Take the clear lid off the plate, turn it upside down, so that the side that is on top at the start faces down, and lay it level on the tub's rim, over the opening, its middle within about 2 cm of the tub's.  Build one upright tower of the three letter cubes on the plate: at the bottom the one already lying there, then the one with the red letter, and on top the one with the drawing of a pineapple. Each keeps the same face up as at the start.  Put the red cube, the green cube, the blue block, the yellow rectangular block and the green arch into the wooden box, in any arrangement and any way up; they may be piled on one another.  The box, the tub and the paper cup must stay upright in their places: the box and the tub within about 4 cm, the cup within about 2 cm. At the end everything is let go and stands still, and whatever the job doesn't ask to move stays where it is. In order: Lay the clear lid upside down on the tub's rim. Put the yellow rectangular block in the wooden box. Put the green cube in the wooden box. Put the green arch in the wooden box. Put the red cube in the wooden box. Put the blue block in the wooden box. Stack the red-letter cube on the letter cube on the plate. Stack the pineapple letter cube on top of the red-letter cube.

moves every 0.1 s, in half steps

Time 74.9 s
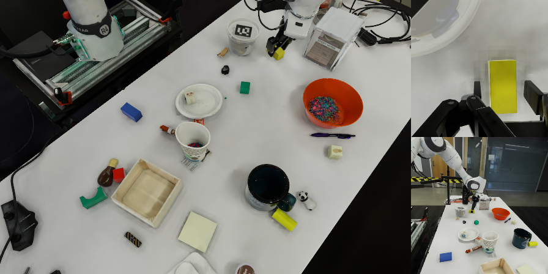C562 R561689436488598517584500555049e474557453

R499498502500500500460
R499498502500500500460
R499498502500500500465
R497498500500500500471
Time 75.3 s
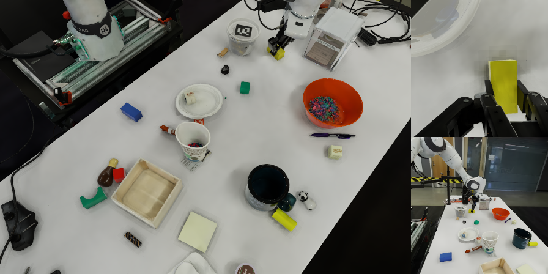C562 R561689436488598517584500555030e474557453

R497498500500500500471
R497498500500500500471
R497498500
R499498502
R499498502
R499498502
R499476502
R499454502
R492400491
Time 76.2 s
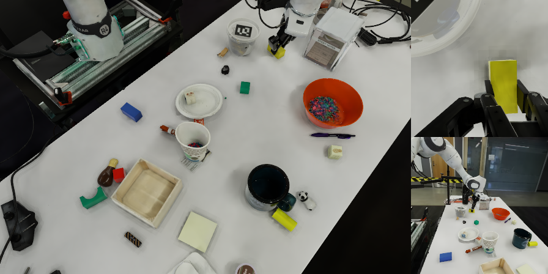C562 R562686436488598517583501555030e473555453

R483352479
R449338436501498498490
R413342400501496498490
R380378371502494497490
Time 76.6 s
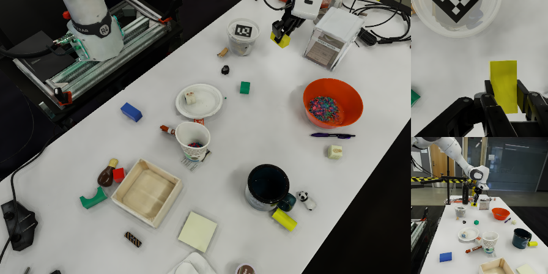C562 R557664425488598515583502556030e464543448

R361412359504492498490
R357438356505488497490
R357448356505488497490
R363450358505486494490
